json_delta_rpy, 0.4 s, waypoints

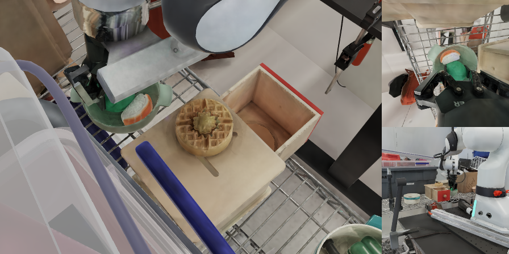R 751 -295 39, 13 -5 -99, 99 -9 14, 54. Camera 877 25 569, -29 -34 -89, -74 67 -1

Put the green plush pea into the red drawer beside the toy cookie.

{"arm": {"position": {"x": -21.6, "y": 5.9, "z": 80.0}, "rotation": {"roll": -0.3, "pitch": 1.3, "yaw": 12.8}, "grip": 0.16}}
